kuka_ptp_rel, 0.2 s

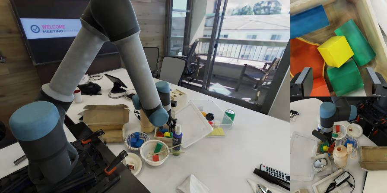R joints -204 -51 122 -170 -87 -39, 544 -83 98, 16 -2 -99, 25 -97 6, 48. Camera -10 -479 645, 62 64 -44, 71 -70 -2

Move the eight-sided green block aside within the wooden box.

PTP_REL {A1 -0.09, A2 0.28, A3 0.10, A4 -0.57, A5 -0.13, A6 -2.52}
GRIP(48.2)
